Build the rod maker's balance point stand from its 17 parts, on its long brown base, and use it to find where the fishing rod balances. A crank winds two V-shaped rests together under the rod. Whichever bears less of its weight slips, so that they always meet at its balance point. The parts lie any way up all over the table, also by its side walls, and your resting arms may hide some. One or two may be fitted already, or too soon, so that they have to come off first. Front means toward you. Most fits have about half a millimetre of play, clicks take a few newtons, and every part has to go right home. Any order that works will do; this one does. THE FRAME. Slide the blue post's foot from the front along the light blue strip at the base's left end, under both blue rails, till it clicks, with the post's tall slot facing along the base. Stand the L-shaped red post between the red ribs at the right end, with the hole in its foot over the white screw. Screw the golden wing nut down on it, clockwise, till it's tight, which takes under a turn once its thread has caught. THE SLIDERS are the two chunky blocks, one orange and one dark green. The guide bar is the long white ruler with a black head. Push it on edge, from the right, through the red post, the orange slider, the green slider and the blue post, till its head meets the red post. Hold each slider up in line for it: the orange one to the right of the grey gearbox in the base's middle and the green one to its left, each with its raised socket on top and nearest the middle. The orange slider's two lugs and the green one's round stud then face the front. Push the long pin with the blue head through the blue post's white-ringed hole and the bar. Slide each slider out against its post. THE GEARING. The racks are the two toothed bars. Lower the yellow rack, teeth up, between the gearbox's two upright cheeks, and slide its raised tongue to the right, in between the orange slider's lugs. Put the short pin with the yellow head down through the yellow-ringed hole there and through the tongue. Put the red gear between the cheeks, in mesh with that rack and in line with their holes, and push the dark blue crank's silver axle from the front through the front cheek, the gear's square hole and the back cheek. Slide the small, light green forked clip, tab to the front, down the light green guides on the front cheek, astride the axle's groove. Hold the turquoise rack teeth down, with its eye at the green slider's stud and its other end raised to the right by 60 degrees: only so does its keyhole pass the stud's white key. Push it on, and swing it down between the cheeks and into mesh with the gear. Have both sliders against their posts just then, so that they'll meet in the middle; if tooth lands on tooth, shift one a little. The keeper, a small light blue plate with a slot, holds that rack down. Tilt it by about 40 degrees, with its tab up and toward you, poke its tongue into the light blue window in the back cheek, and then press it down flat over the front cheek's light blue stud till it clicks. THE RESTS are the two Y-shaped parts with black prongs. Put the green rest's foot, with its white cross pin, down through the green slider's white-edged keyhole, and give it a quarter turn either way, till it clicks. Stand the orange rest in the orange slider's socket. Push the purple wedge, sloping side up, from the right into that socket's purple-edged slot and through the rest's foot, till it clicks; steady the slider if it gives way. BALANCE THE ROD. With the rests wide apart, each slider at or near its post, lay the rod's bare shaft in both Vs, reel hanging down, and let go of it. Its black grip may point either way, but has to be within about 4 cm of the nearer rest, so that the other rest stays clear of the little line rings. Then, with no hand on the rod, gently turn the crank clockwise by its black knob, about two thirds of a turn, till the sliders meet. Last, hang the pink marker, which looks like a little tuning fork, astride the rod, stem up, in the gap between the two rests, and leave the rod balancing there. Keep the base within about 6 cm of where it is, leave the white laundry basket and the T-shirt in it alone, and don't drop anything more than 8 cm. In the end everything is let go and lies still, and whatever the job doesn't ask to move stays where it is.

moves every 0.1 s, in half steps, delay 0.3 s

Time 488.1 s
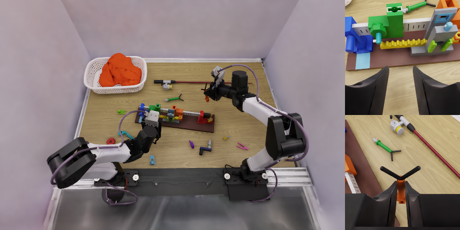C561 R540698395425537555560500580011 L481718359521533592597501477041

R416446482517472527490
R404444472518468529490
R396446461516462530490
R399448454516462530490
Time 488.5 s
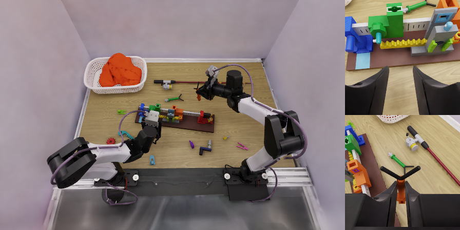C561 R530693393417527548551502586011 L481718359521533592597501477041

R406450454515462528490
R416456452514464527490
R428464453513468525490
R440468457513472522490
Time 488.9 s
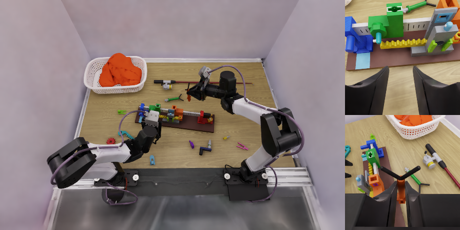C561 R516689387408516535536503593011 L481718359521533592597501477041

R451474462511476519490
R457482464509480516490
R466488470506484513490
R471498474505486511490
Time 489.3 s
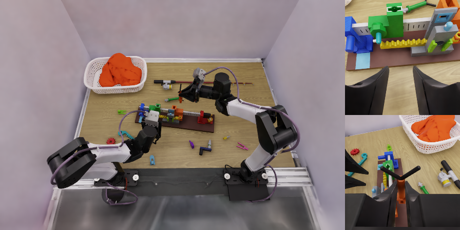C561 R508686383403508525525503597011 L481718359521533592597501477041

R477506475504488509490
R478512476504488509490
R480516475503488508490
R480518472503488508490
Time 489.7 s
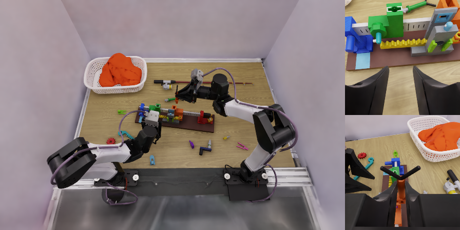C561 R505684380402503519519501598011 L481718359521533592597501477041

R484516474502490506490
R485512476503492505490
R489508481502494503490
R490508483502494503490
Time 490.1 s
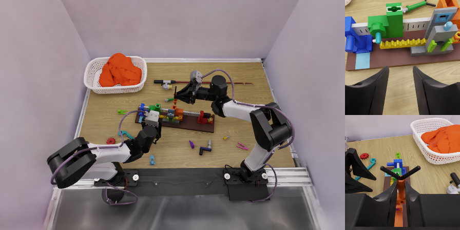C561 R503685379401501516516501599011 L481718359522533592597501477041

R490510483502494503490
R490510483502494503490
R492508486
R494504492
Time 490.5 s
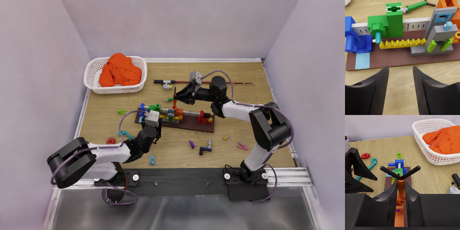C561 R503686378401501515515500599011 L481718359522533592597501477041

R499496498
R500496500
hold
hold
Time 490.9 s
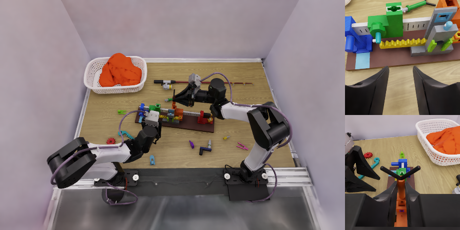C561 R502687376401500513513500599011 L481718359522533592597501477041

hold
hold
R503506500
R506510501
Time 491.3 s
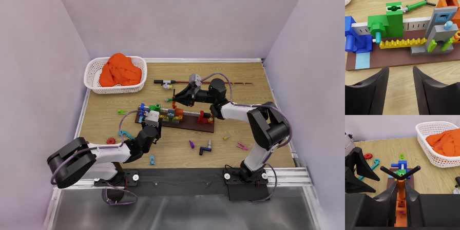C561 R502686376401499513513499599011 L481718359522533592597501477041

R504512499
R506514501
R506508501
R504504502
R503498505
R503498505
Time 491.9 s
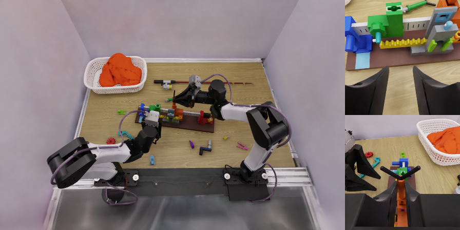C561 R502689375401500512512501599011 L481718359522533592597501477041

R503498505
R503498505
R503498505
R503498505
R503498505
R502498503
hold
R502500503
R502500503500502500490
R502500503
R502500503
R502498503
R502500503
R502498503
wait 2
R502500503
R503500505
R503498505
R501498504
hold
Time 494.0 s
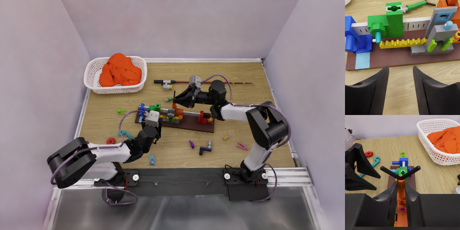C561 R502689376401500512512500599011 L481718359522533592597501477041

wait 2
R496502498
R496506498
R496510498
R495514496
R495518496
R498522497
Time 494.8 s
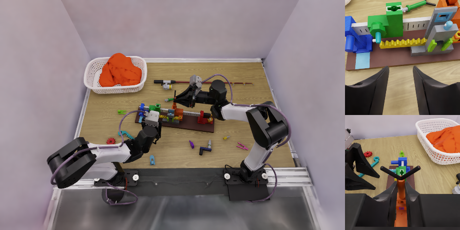C561 R503689376401499513513500599011 L481718359522533592597501477041

R498520497
R499520498
R499516498
R499512498
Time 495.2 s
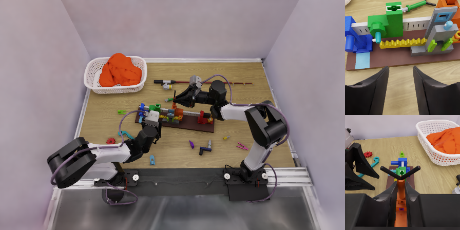C561 R502689376401499512512500599011 L481718359522533592597501477041

R499510498
R499510498
R500510500
R501508502
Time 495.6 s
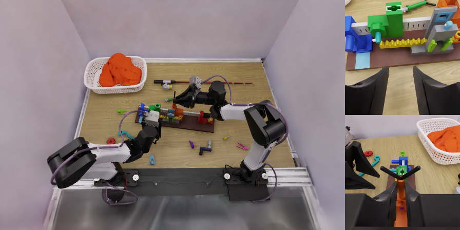C561 R502690376401499512512500599011 L481718359522533592597501477041

hold
hold
hold
hold
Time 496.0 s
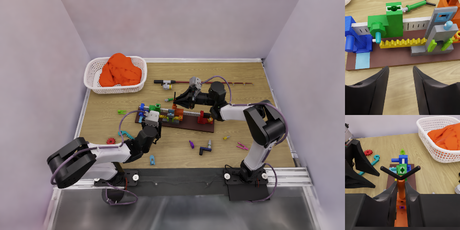C561 R503692376401500512512501599011 L481718359522533592597501477041

R500502500
R500506500
R500510500
R501514502
R501514502
R501512502
R501510502500502500490
